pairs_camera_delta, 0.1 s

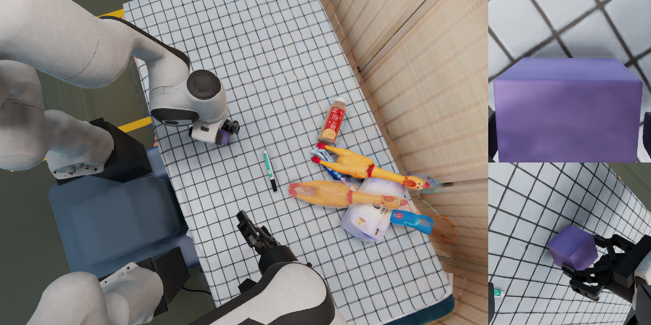R 19 140 652, -39 -50 77, -56 -53 -63, 85. L -87 -110 915, 0 17 99, -97 -25 4, 85. Camera 936, 1 -16 -99

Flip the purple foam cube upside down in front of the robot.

R: position x=+0 y=+0 z=+0 rotation rx=+0.0 ry=+0.1 rz=-0.1 | L: position x=+2 y=-1 z=+1 rotation rx=+0.0 ry=-0.2 rz=-0.1 grip=+1
